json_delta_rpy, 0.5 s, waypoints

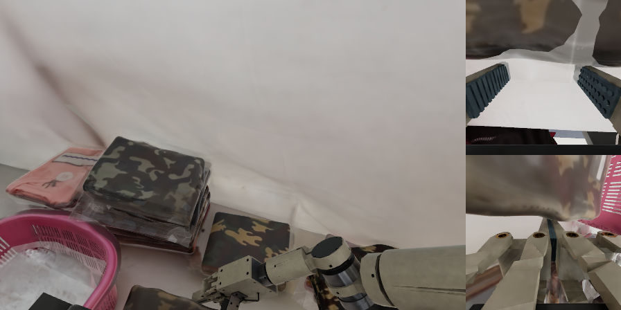R 610 75 88, 6 72 -69, 4 69 73, 0. L 399 147 70, 7 -2 -100, -28 -96 0, 70. Base. Camera 408 1 627, 80 0 -60, 0 -100 0

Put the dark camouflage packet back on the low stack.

{"right": {"position": {"x": 57.3, "y": -65.1, "z": 6.9}, "rotation": {"roll": 2.4, "pitch": 0.2, "yaw": -0.9}}, "left": {"position": {"x": 57.7, "y": -66.6, "z": 4.0}, "rotation": {"roll": -3.1, "pitch": -10.0, "yaw": 0.7}, "grip": 0.92}, "base": {"forward": 0.0, "left": 0.0, "turn_left": 0.1}}
